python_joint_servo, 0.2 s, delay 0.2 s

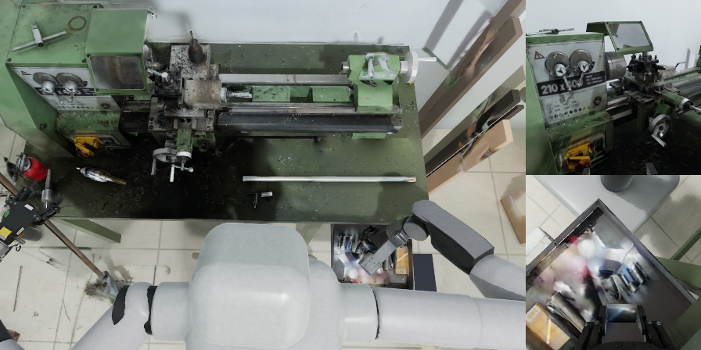R joints 72 95 -115 -119 -20 -19 47, 193 -314 -26, -4 25 -97, 72 68 14, 35. L joints 66 43 -69 -89 -60 0 -72, 258 540 249, 85 -45 -25, -47 -88 0, 70. Camera 16 -3 1133, 32 1 -95, 2 -100 -1
right.servo_j([1.262, 1.657, -2.005, -2.071, -0.347, -0.336, 0.812])
right.gripper.move(0.035)
left.servo_j([1.158, 0.755, -1.212, -1.561, -1.043, 0.004, -1.264])
left.gripper.move(0.070)

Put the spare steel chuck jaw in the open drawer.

right.servo_j([1.184, 1.435, -2.296, -1.849, -0.548, -0.255, 0.581])
right.gripper.move(0.000)
